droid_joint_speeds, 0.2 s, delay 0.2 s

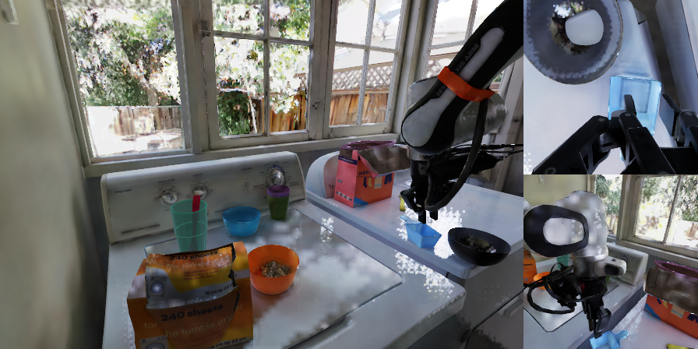R joints -38 -4 16 -145 -17 143 6, 418 -200 98, -4 -21 -98, 24 95 -21, 30. Camera 31 431 396, 88 -37 -29, -39 -92 -1

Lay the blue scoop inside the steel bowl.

[0.02, 0.09, 0.01, 0.09, -0.02, -0.03, 0.03, 0.66]
